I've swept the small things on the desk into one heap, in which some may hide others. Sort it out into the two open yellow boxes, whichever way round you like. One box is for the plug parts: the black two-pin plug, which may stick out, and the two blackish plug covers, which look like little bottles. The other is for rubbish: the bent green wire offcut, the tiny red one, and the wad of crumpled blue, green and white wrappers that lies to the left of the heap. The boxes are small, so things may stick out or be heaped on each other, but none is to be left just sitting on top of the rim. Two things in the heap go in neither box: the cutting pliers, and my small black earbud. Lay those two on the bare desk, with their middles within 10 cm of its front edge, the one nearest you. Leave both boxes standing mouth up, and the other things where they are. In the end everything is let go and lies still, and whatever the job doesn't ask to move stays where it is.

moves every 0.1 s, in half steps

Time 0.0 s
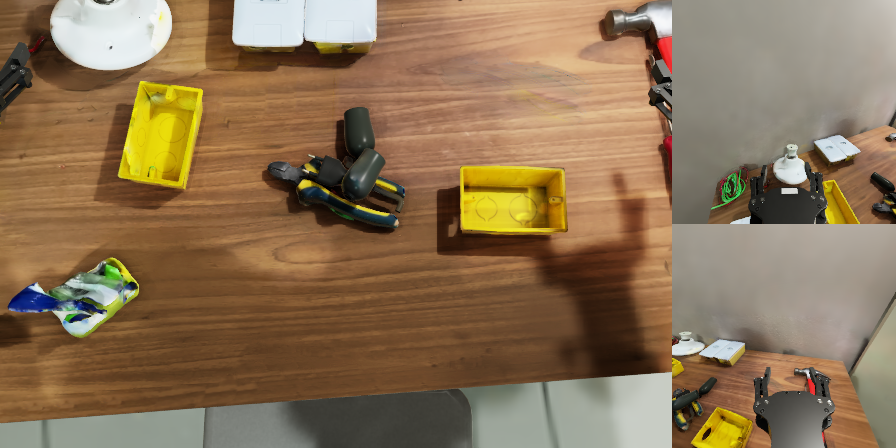C576 R581664326475526593597503525071e567691205 L419663331525527593597498474070e425689205

R484506497499488490471 L506506496499512510500
R468512494497476480471 L514512491495524522500
R460520492495472476481 L513518489494528528500
R460520492497472474500 L513520489494528528500
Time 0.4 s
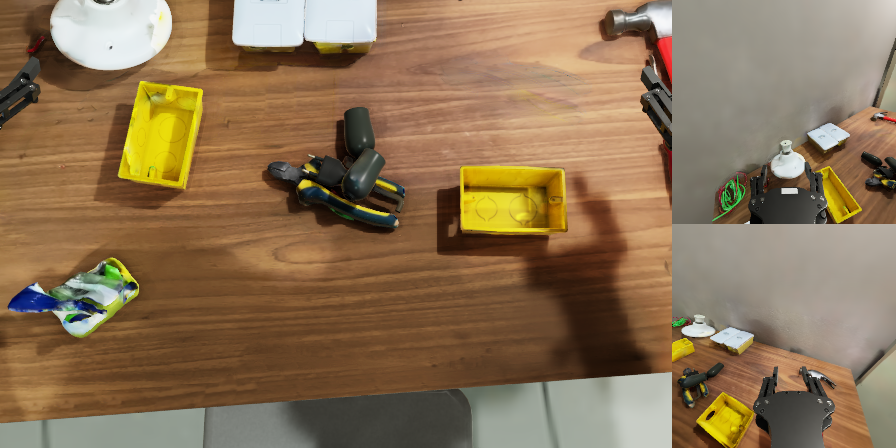C576 R574666325464531588591491540043e574689204 L422664329536533588591511459070e415685204

R460520492497470474500 L513522489492528528500
R460520492495470474500 L513522489492528528500
R462520492495470474500 L513520489494528528500
R460518492497470476500 L513520489493528526500
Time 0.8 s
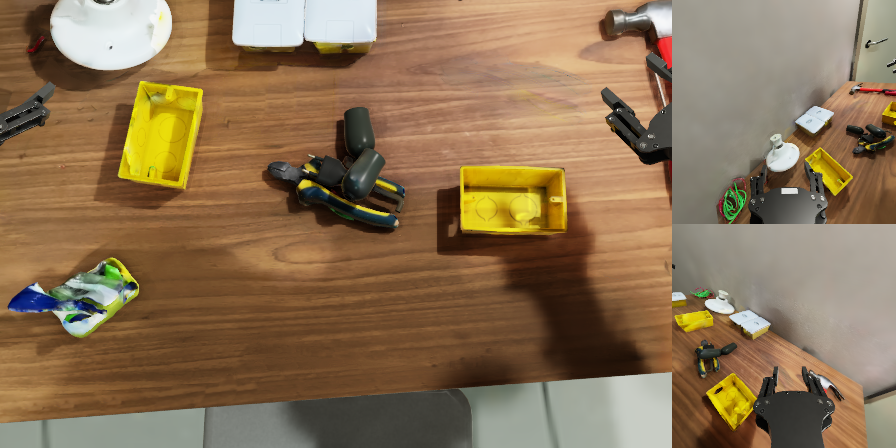C576 R566670323452540578578478559043e585684204 L425668327545544578577525441070e402678205

R462518492497472476500e568462502 L513520489493528526500
R460518492497472474500e572456506 L511518489494528528500
R461522490496470472500 L511516489494528528500e433436512
R459518490497468474500 L514514491494528528500e433428514
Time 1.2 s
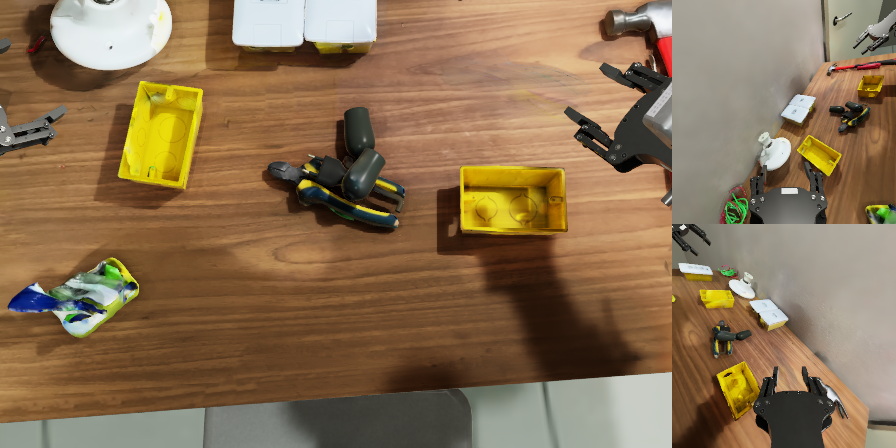C576 R557673321445551566559467574043e598677206 L428671325550556566557536426070e391668207

R462516494497470474500 L511520489494528528500
R462514494499470474500e564442531 L513518489493528526500
R460514492499470476500e564434533 L511516489494528528500e449422525
R466520492497472474500 L511514489494528528500e449410527
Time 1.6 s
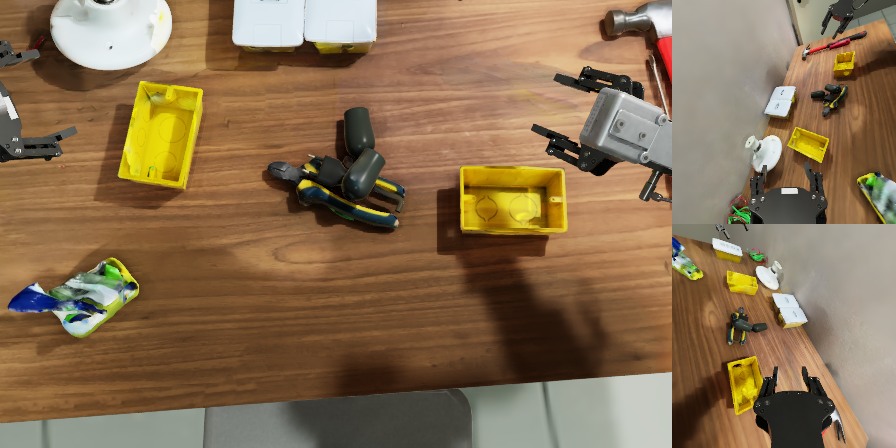C576 R550676320442560555539461583043e607668212 L431674323551567554537540416070e382656211

R462516494497472474500 L509516489494528528500
R462512494499470474500e533444554 L512516491494528528500
R462510494499470474500e529442557 L512514491496528528500e478432539
R468514496499470474500 L512510491496528528500e486446541
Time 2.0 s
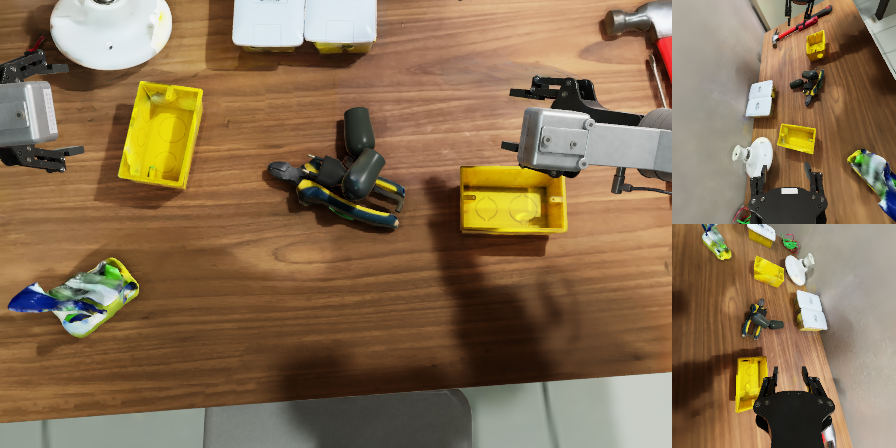C576 R542680318444572541514459590043e613658222 L434677320546578541511541409070e376642218

R462510496499470476500 L508510492496528528500
R460510496499470476500e496468566 L512508493495530526500
R456508496499470476500e494464568 L518508495495528524500
R462510496499470474500 L520508495495528524500e501464548
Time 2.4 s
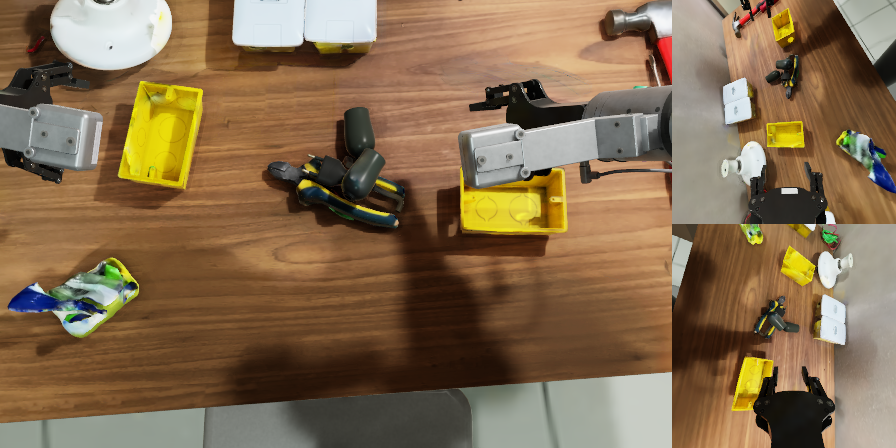C576 R534684315451583526483462591043e612652236 L437681317535589527481535409070e377640228

R458508496499470476500 L518508493495530524500
R456508494499470478500 L508508494496528528500
R460508496499470476500 L508506494496528528500
R462508496499470476500 L508506494496528528500
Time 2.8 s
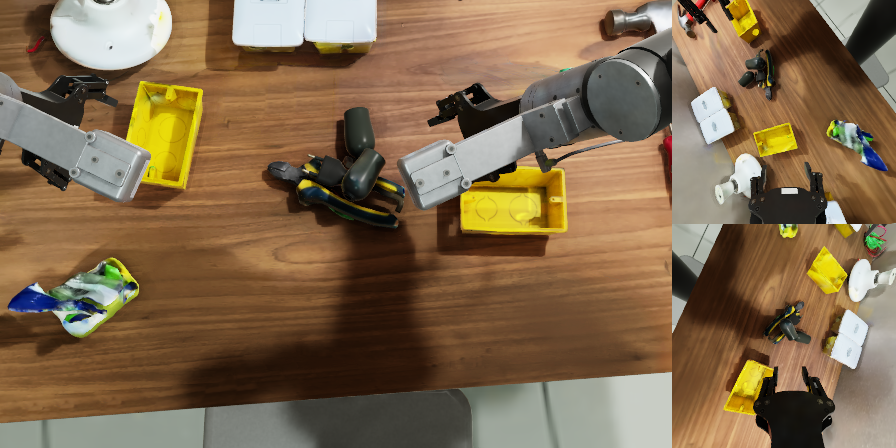C576 R525687314461591515459468585043e607644250 L440684315523596517456526414070e377628237

R462508498501470474500 L510506495497526526500
R462510498499470474500 L512506495497526524500
R460510496499470474500 L506502498499516514500
R462508498501470476500 L502498502500506506500
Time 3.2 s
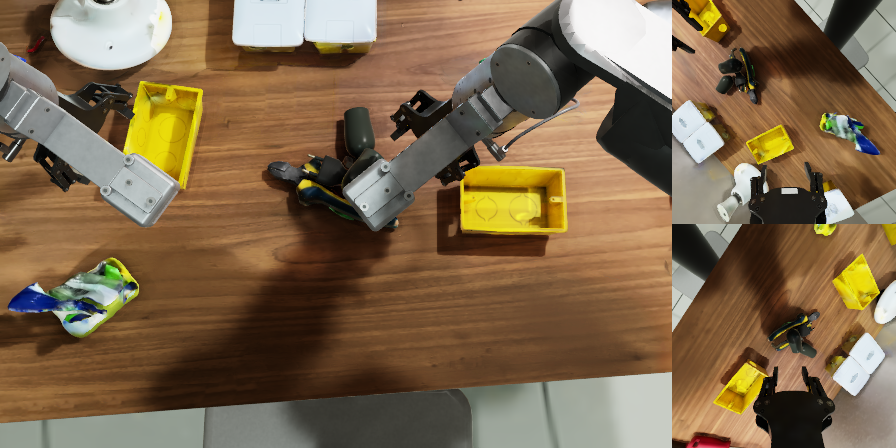C576 R517690312475597507437479575043e600631262 L441685314512598513442518420070e379618244

R462508496499470476500 Le502478502
R466510498499472476500e437430551 Le502474502
R478506501501482484500 L498496502
R482502503501486486500 L500496502
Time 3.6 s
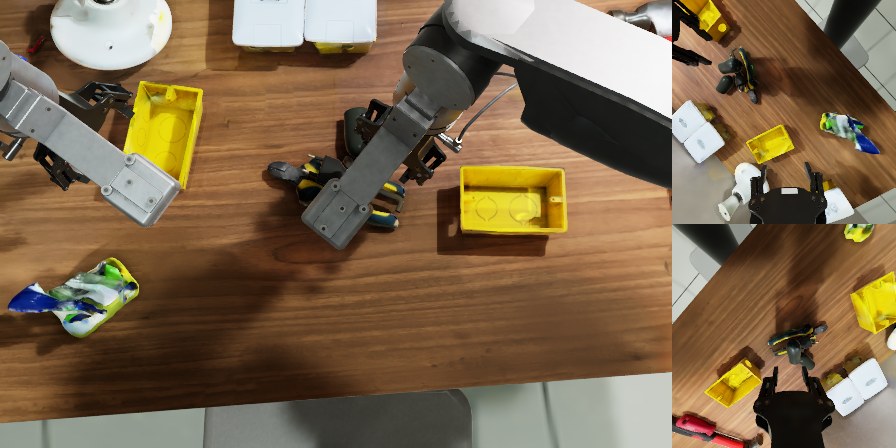C576 R512692311488599503424489564043e590621271 L441685314512598513442518421070e380616244

R482506499499486488500e459464522 L500500502
R480506497499486488500
R488504501499488490500 Le502472500
R488504499500490492500 Le502468500
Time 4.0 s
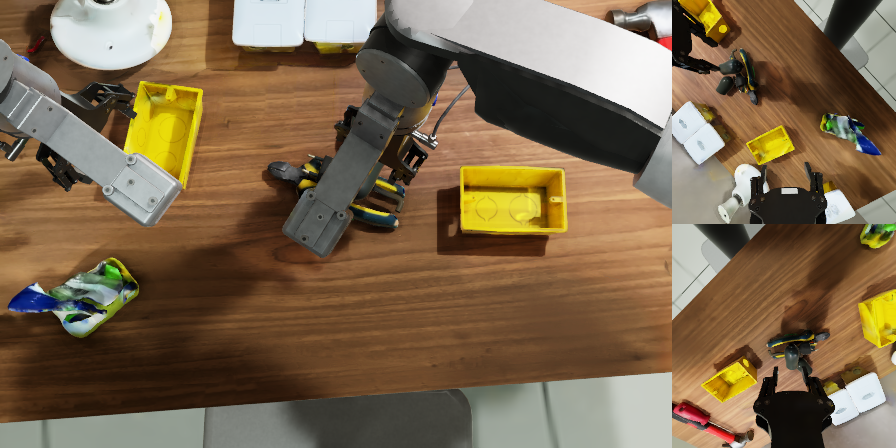C576 R508693311494600501418495556043e583616274 L442686314512598513442517421070e380614244

R490504499500492492500e468458510 L496496502
R490504499500490492500e464452510
R492500506501490490500
R494502502502494494500
